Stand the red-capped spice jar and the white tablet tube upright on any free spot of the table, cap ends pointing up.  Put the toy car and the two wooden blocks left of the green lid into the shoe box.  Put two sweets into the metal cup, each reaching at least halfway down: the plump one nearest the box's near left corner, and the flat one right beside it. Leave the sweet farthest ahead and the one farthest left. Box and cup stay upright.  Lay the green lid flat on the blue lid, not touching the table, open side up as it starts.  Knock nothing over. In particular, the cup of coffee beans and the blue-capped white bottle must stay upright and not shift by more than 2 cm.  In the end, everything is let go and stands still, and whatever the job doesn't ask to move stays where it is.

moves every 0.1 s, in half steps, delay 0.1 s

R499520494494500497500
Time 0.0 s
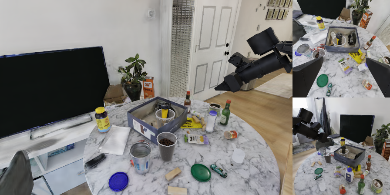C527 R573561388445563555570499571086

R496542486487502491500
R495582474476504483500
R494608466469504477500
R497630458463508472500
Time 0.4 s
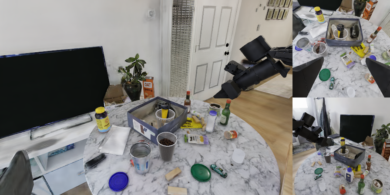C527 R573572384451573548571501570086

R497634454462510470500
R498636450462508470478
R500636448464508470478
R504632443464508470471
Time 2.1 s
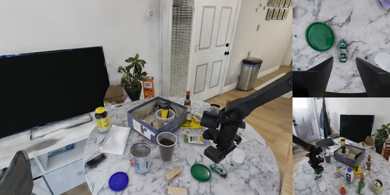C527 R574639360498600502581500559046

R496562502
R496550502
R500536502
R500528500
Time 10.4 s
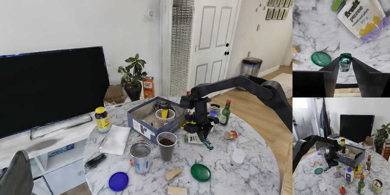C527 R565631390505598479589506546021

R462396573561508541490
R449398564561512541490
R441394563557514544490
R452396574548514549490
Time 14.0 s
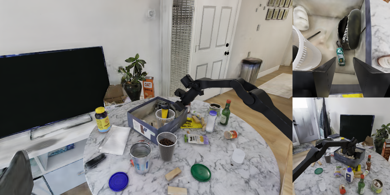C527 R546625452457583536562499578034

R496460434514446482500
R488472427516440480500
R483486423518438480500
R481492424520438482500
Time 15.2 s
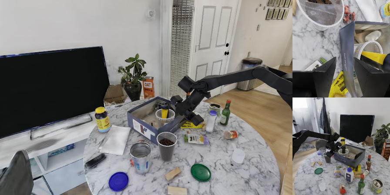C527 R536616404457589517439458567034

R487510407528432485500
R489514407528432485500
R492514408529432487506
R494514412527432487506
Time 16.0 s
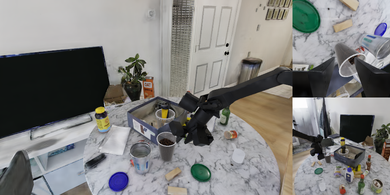C527 R532620367459590511412463471040

R502524415527430489500
R505524417529430489500
R507526419529432489500
R509528418529432489500
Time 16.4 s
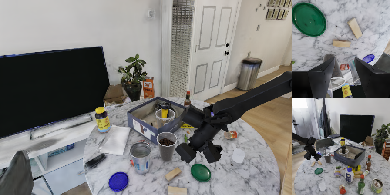C527 R533625350460591509435479427040

R508534429527438491500
R507538437525444493500
R503540457517462494500
R501540476510476497500
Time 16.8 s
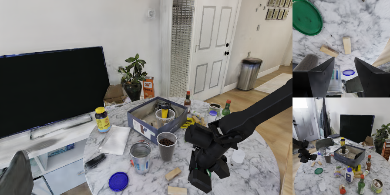C527 R534631336461592509470496405040

R501524492504490498500
R502510498
hold
hold
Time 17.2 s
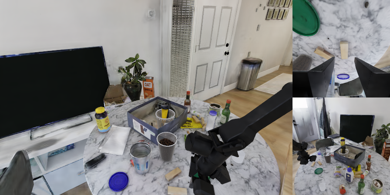C527 R534635334462592509477500403040

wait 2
R496514502
R494528501
R490548501
R488564503500498500500
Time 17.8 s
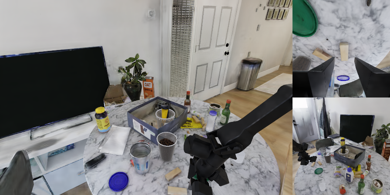C527 R533639334462592509477500403040

R490562503
R490548503
R494534501
R494526501
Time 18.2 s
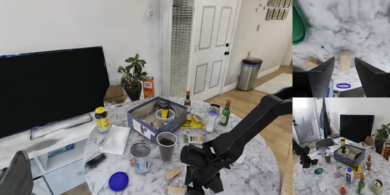C527 R532650334462592509477500403040

R496512498500500500460
R498504500500500500460
R500500500500500500475
R498498500500500500479
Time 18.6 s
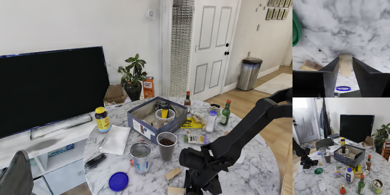C527 R531652334462592509477500403022

R500500500500500500479
R498498500500500502479
hold
hold
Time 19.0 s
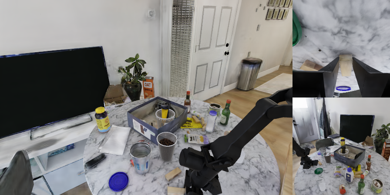C527 R531652334462592509477500403021

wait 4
R496482504498502500490
R491462507498506502490
R475428527495518507490
R465408544491530511490
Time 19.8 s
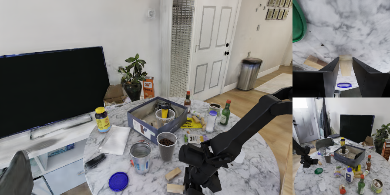C527 R530647336461592509474498403021

R461392565488544516490
R462388573486550518490
R471394578484554516490
R479400581482554516490
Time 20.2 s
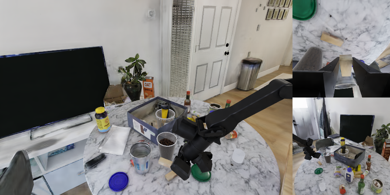C527 R522626348456589514447487416021

R494404585478558515490
R503406592475564513490
R515420593471566509490
R524434590469566508490
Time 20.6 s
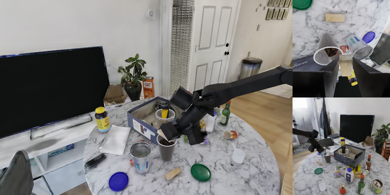C527 R521607366455587520420470448021

R532452585466568506490
R533462581466568506490
R533470579467566510490
R531478579467566512490
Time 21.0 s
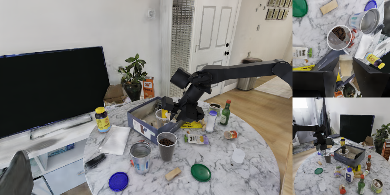C527 R526598383460590520408460498021

R525480582468566516490
R521478582468564520490
R518474589471564527490
R514474591473562531490
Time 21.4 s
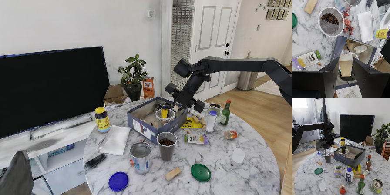C527 R531593400459589518424455547021

R513474595474562533490
R511474597474560535490
R515478597474560537490
R517480599474558539490
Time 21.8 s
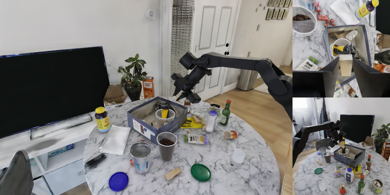C527 R535588422446581524469455584021

R517492595470556540490
R514504591468554538490
R511538577461552533490
R506564566457550529490
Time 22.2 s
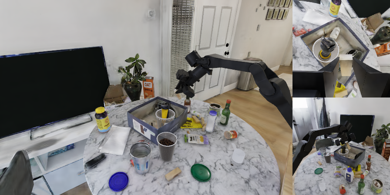C527 R538589438438573530510470595021

R499600544454542519490
R495620531455538513490
R494624519464526506490
R495616513474518503490
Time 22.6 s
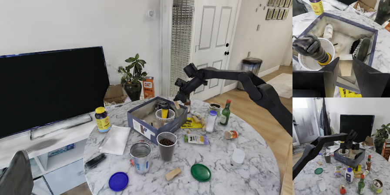C527 R538609447438574526540501592021

R497588510484510500490
R499572510490506499490
R501546510
R501530510
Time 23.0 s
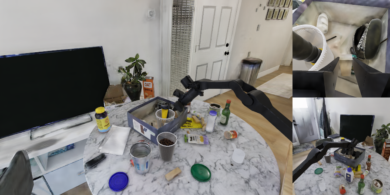C527 R537626448439576522546511588021

R500514504
R500504502
hold
hold
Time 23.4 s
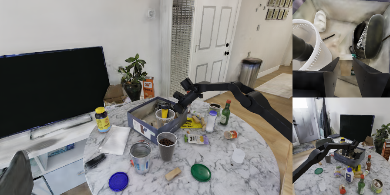C527 R537629449439576522546511588021

R498500500500500500514
R498498500500500500514
R500498500500500500513
hold
hold
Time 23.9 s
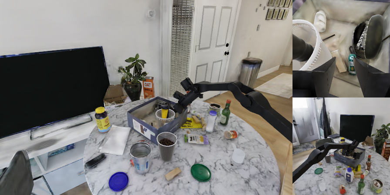C527 R537629449439576522546511588034

hold
hold
R506484495
R513468488
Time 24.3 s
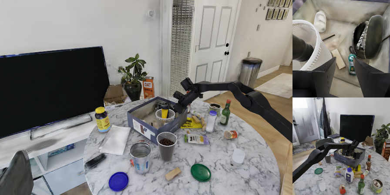C527 R538628449439576522546511588034

R517454472
R520450460
R514462448
R510474445
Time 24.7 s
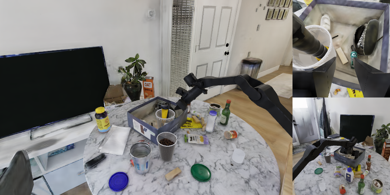C527 R541619443439576522546511588034

R507492437
R506498433
R503504423504502500500
R502506415506504499500
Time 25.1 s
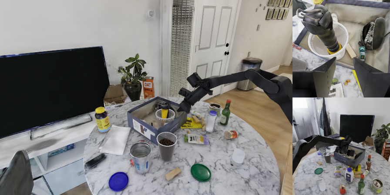C527 R542617429439576523546510588034

R501514405508504499500
R501516401510504497500
R502522393512506499500
R504524391512508501500
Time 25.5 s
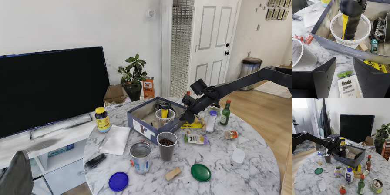C527 R542619411440575529548505587034

R509532386513510505493
R513534384513512507493
R516538377509510509494
R522540375507508509500
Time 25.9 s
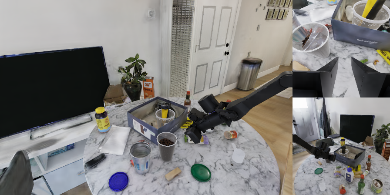C527 R544625388440570539554499584025

R528536374509504511500
R532528376510502513500
R539520381508498515500
R543518386508496517500
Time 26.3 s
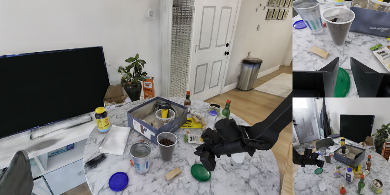C527 R550631363435562544556498583022

R533522416506494513500
R522524443503494510500
R507522475
R501518490
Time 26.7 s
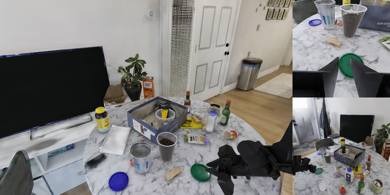C527 R555635347429555544552500585022

R498510500
hold
hold
hold
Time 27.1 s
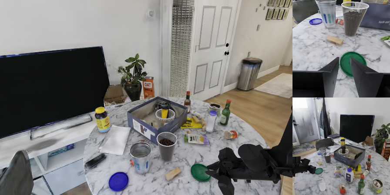C527 R555636347428554544552501585022

R498508500
R494514501500498500500
R486528502500492500500
R480538502500488500500
R478544501502490500500
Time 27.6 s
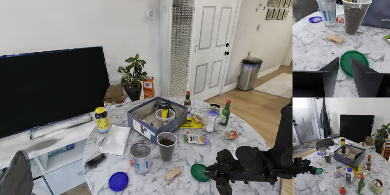C527 R553642347427555541549501587022

R476548503500492500500
R480540502
R484532502
R490524501
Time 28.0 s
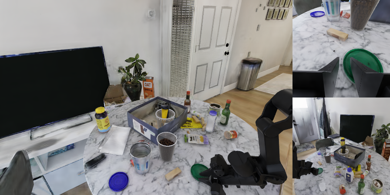C527 R549649348425555538546501589022

R492518501
R496508500502500500478
R500502500502500500478
R502502500500500500491
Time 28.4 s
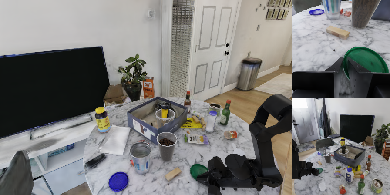C527 R548652348425554539546501589005

hold
hold
hold
hold
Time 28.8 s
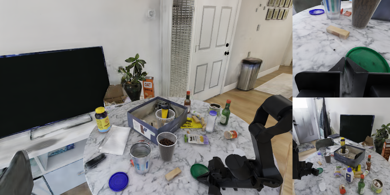C527 R548652348425554539546500589001

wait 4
R496488500
R492478499
R473464495500500504499
R453454491503498506499
R415448482503498512499
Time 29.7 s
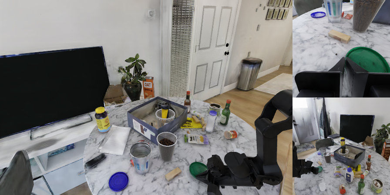C527 R543646347424553538545501589001

R390450472506496515499
R377454462506494515499
R374460458506494513499
R376464452507492507499
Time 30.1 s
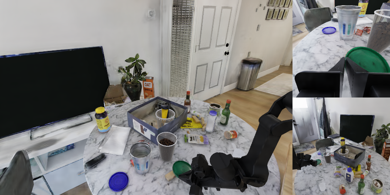C527 R523638341419545537542502591001

R375464450508490503499
R380466453510486497499
R380466455509486495499
R390484468507486493499
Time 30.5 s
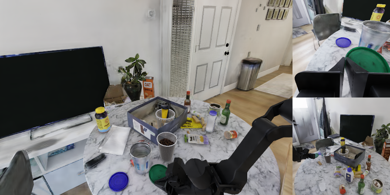C527 R499632331416543533535497594001

R395496478505488491499
R403510493501492494499
R406516505
R415518514496500498499
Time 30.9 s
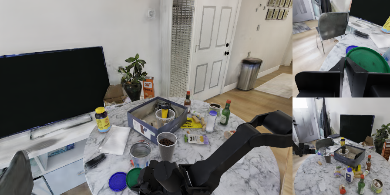C527 R476633327416546528528493596001

R422520519496504498499
R434518522494506501499
R445520526494506503499
R457526527496506502499
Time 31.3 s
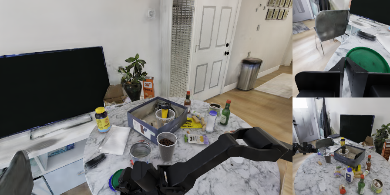C527 R464638331417548529530495595001

R465530528496506500499
R475534525496506500499
R483536526
R490532519
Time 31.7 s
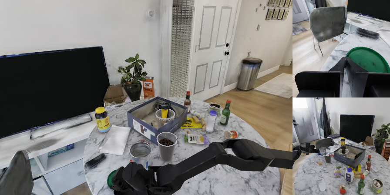C527 R457646336418548531534497594001

R496526517
R497508506
hold
hold
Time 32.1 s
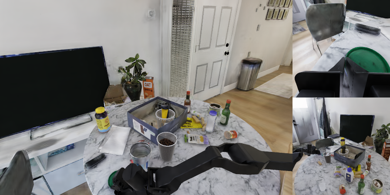C527 R457649339418548531535498594001

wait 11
R500502500500502500514
R500498502500502500513
R500498500500500500511
hold
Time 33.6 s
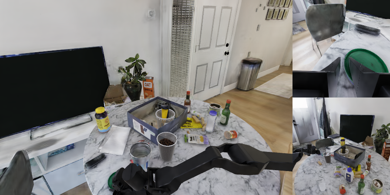C527 R457649339418548532535498594014

hold
hold
R501484494
R500468486
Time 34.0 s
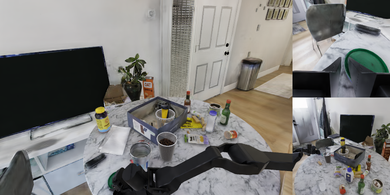C527 R457648338418548531535498594014

R509452477496504496500
R521444473493506493500
R544454479490512485500
R560468483488516481500
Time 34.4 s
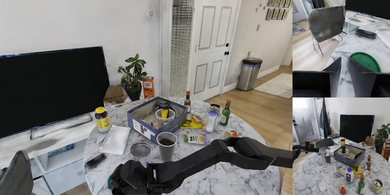C527 R461638334422553533538499592014

R586474498483522476500
R606478512481524474500
R620480529479528474526
R627482538479530476526
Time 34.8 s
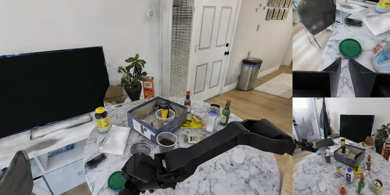C527 R477633334436568537551502586020

R629490540479532478540
R630498542477534478536
R628504542480536480532
R628502542482536480511
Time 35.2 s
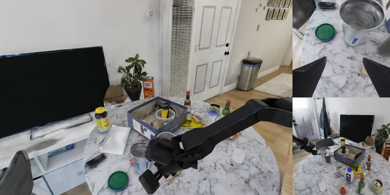C527 R503631343457581538570504571078

R611508536488530483500
R594514531492526485500
R555524522495516493500
R526530513498508496500
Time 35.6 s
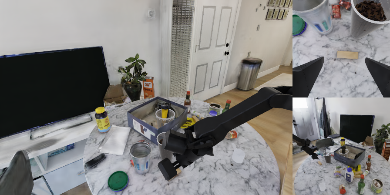C527 R525633351475589539584500554084

R507520507
R502508502
hold
hold
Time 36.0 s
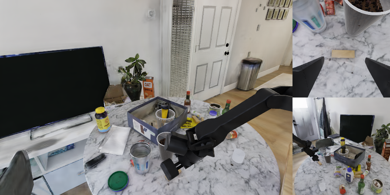C527 R526635352475589539585500553084

R496514502
R495528507
R493550513
R492564515
R493562511
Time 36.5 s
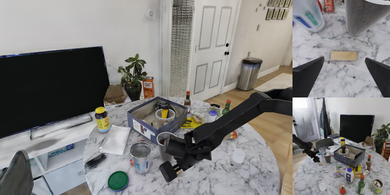C527 R524644354475589539585501553084

R495550507
R496536504
R496526502
R498514500500500498460
